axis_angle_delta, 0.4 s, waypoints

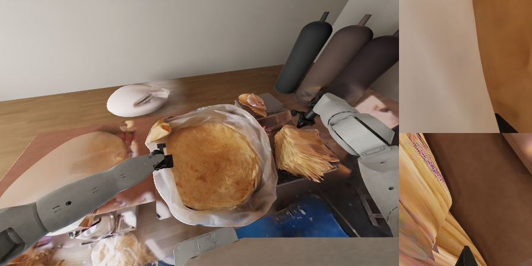R 566 -782 85, -1 13 -99, 80 -60 -9, 0. L 543 143 57, 37 -3 -93, -7 -100 0, 47. Base. Head -15 50. Camera 172 42 734, 62 -17 -77, -26 -97 0

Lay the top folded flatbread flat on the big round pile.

right position: -0.9 0.5 0.4; rotation: -0.41 0.56 -0.72 0.2
left position: 0.3 0.2 0.6; rotation: 0.60 -0.71 0.38 0.4; gripper: 4.8
base: 0.0 0.0 0.0
